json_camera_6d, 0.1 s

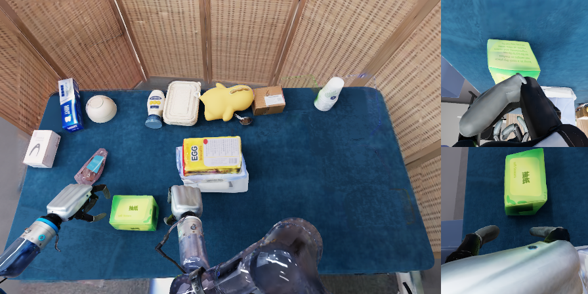R -148 184 703, -61 45 65, 1 -82 57, 43, tips 1 91 123, -5 128 145, -20 74 102, -28 70 78, -43 71 65. L -350 178 729, 68 35 65, 2 -89 46, 43, tips 3 89 124, 19 131 143, 28 80 100, 37 74 77, 49 74 66. Camera 854, 1 -39 -92
{"right": {"position": [-0.148, 0.184, 0.703], "rotation": [-0.790, -0.359, -0.497, 0.013, -0.820, 0.572], "gripper": 0.043, "thumb": [0.001, 0.091, 0.123], "index": [-0.005, 0.128, 0.145], "middle": [-0.020, 0.074, 0.102], "ring": [-0.028, 0.070, 0.078], "little": [-0.043, 0.071, 0.065]}, "left": {"position": [-0.350, 0.178, 0.729], "rotation": [-0.736, 0.298, 0.608, 0.017, -0.890, 0.456], "gripper": 0.043, "thumb": [0.003, 0.089, 0.124], "index": [0.019, 0.131, 0.143], "middle": [0.028, 0.080, 0.100], "ring": [0.037, 0.074, 0.077], "little": [0.049, 0.074, 0.066]}}

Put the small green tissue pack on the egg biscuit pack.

{"right": {"position": [-0.179, 0.198, 0.729], "rotation": [-0.786, -0.360, -0.503, 0.008, -0.819, 0.574], "gripper": 0.042, "thumb": [0.001, 0.091, 0.124], "index": [-0.005, 0.128, 0.145], "middle": [-0.020, 0.074, 0.102], "ring": [-0.028, 0.070, 0.078], "little": [-0.043, 0.071, 0.065]}, "left": {"position": [-0.365, 0.193, 0.739], "rotation": [-0.727, 0.301, 0.617, 0.013, -0.893, 0.450], "gripper": 0.042, "thumb": [0.003, 0.089, 0.124], "index": [0.019, 0.131, 0.143], "middle": [0.028, 0.080, 0.100], "ring": [0.037, 0.074, 0.077], "little": [0.049, 0.074, 0.066]}}
